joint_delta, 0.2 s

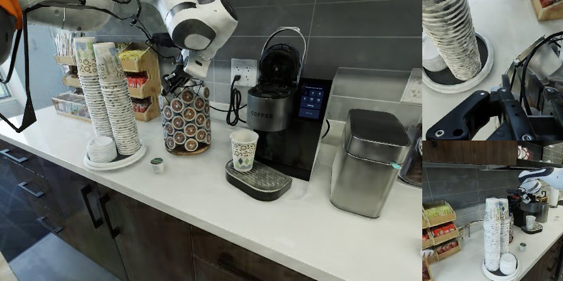R joints -9 34 -6 -67 47 87 71, 704 29 254, -1 72 -69, 100 1 -1, 28. Camera 167 -546 460, 71 52 -47, 58 -81 -2

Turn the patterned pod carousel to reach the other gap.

R503505499510497511508472
